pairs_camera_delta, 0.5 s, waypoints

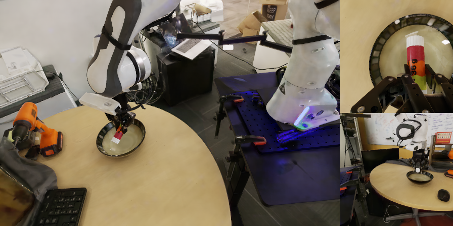R -186 61 729, -2 82 57, -89 -27 37, 28. Camera 641, -9 -71 -70

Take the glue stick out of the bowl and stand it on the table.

position x=+9 y=-6 z=-8 rotation rx=-0.1 ry=+1.1 rz=-0.7 grip=-28
